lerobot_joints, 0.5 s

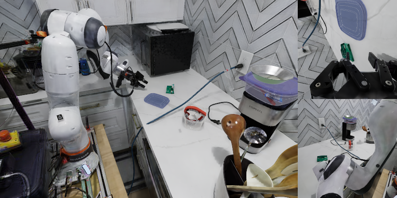R joints 1 13 53 -130 -78 103 64, 473 275 60, 69 -54 -49, -20 51 -84, 50. Camera 114 -567 578, 34 74 -57, 90 -43 -2
{"j1.pos": 0.9, "j2.pos": 13.1, "j3.pos": 53.4, "j4.pos": -129.7, "j5.pos": -77.9, "j6.pos": 103.1, "j7.pos": 64.1, "grip.pos": 57}

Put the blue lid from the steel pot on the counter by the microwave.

{"j1.pos": 1.3, "j2.pos": 8.0, "j3.pos": 55.1, "j4.pos": -127.4, "j5.pos": -72.3, "j6.pos": 101.5, "j7.pos": 58.1, "grip.pos": 100}
